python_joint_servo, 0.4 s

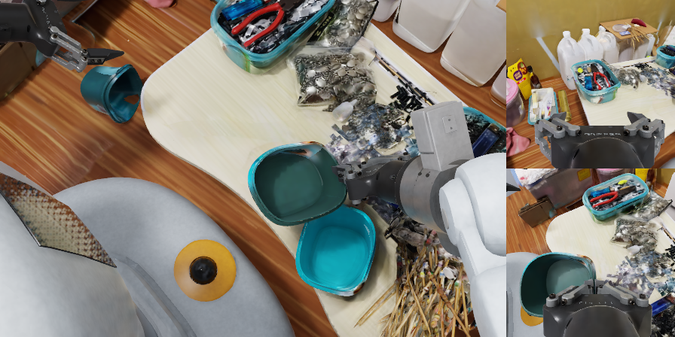R joints 19 35 -74 108 70 -41 -26, 398 -51 157, -1 56 -83, 92 -31 -22, 3. L joints 113 -80 -72 -136 -13 35 44, 307 321 167, 78 -23 -58, -28 -96 0, 102. Camera 126 -188 930, 23 26 -94, 75 -67 0
right.servo_j([0.332, 0.604, -1.290, 1.893, 1.224, -0.724, -0.450])
right.gripper.move(0.003)
left.servo_j([1.980, -1.392, -1.258, -2.379, -0.223, 0.613, 0.776])
left.gripper.move(0.102)

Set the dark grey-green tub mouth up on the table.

right.servo_j([0.353, 0.649, -1.387, 2.094, 1.883, -0.621, 0.382])
right.gripper.move(0.000)
